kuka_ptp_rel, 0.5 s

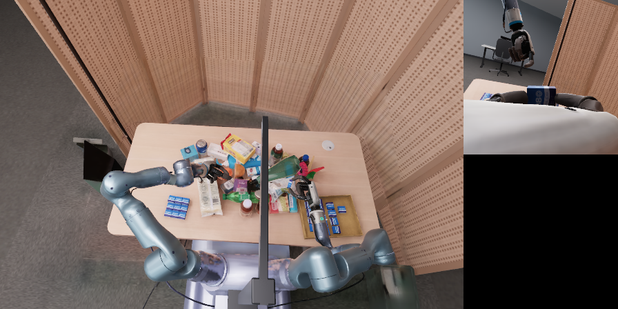R joints 20 -84 4 -101 -76 85 47, 373 -198 285, 24 95 18, 92 -29 28, 31, tips -26 95 110, -45 125 133, -46 75 91, -54 66 71, -70 68 55. L joints -62 -50 -41 -110 -80 42 54, 385 82 305, -6 -94 -35, 67 22 -71, 52, tips -3 88 125, 12 134 140, 18 75 88, 38 80 89, 57 85 83. Camera -96 35 1308, 51 3 -86, 7 -100 1

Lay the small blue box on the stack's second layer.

R: PTP_REL {A1 14.14, A2 -19.45, A3 4.95, A4 29.99, A5 -11.75, A6 1.84, A7 15.01}
R: GRIP(11.3)
L: PTP_REL {A1 -3.35, A2 -11.31, A3 -1.96, A4 4.98, A5 0.47, A6 -1.99, A7 -13.24}
L: GRIP(58.3)
